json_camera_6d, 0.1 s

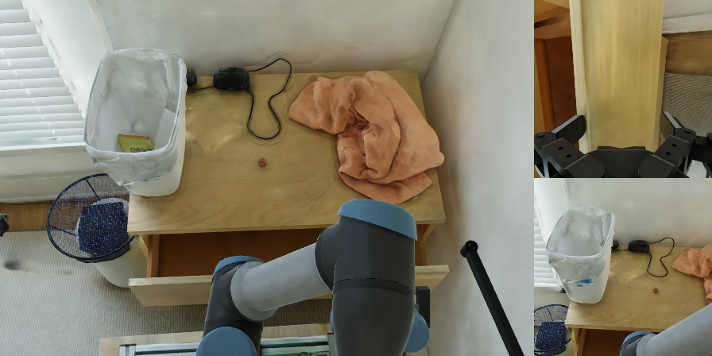R 285 276 1462, -2 -14 99, 4 99 14, 85. Camera 1357, 0 -46 -89
{"arm": {"position": [0.285, 0.276, 1.462], "rotation": [0.999, -0.043, 0.017, 0.040, 0.989, 0.139], "gripper": 0.085}}

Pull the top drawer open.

{"arm": {"position": [0.287, 0.289, 1.455], "rotation": [0.999, -0.041, 0.015, 0.039, 0.990, 0.134], "gripper": 0.085}}
